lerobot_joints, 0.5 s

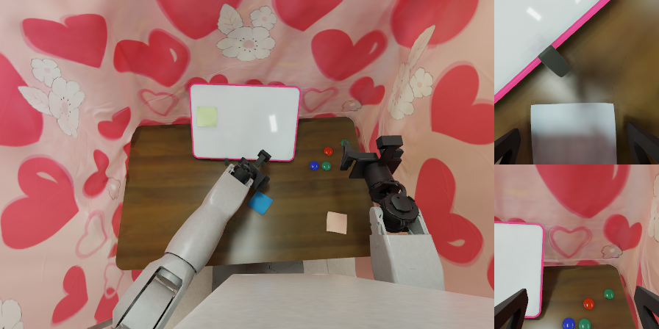R joints 31 -4 -3 127 -4 -26 0, 445 -248 374, 94 0 -34, 1 -100 2, 89. L joints 3 11 -32 -71 -8 41 17, 485 27 25, 34 -27 -90, -67 -74 -3, 89. Torso joints -61. Base. Head 0 69. Camera 160 60 957, 37 0 -93, -1 -100 0
{"right_j1.pos": 31.2, "right_j2.pos": -4.5, "right_j3.pos": -2.7, "right_j4.pos": 126.8, "right_j5.pos": -4.1, "right_j6.pos": -25.8, "right_j7.pos": -0.1, "right_grip.pos": 99, "left_j1.pos": 3.1, "left_j2.pos": 10.7, "left_j3.pos": -32.0, "left_j4.pos": -71.4, "left_j5.pos": -7.5, "left_j6.pos": 40.9, "left_j7.pos": 17.3, "left_grip.pos": 99, "t1.pos": -61.3, "forward.pos": 0.0, "left.pos": 0.0, "turn_left.pos": 0.0, "pan.pos": 0.0, "tilt.pos": 68.7}

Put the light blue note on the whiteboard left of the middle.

{"right_j1.pos": 31.2, "right_j2.pos": -4.5, "right_j3.pos": -2.7, "right_j4.pos": 126.8, "right_j5.pos": -4.1, "right_j6.pos": -25.8, "right_j7.pos": -0.1, "right_grip.pos": 99, "left_j1.pos": 3.6, "left_j2.pos": 10.1, "left_j3.pos": -32.0, "left_j4.pos": -69.0, "left_j5.pos": -7.5, "left_j6.pos": 39.3, "left_j7.pos": 17.1, "left_grip.pos": 99, "t1.pos": -61.3, "forward.pos": 0.0, "left.pos": 0.0, "turn_left.pos": 0.0, "pan.pos": 0.0, "tilt.pos": 68.7}
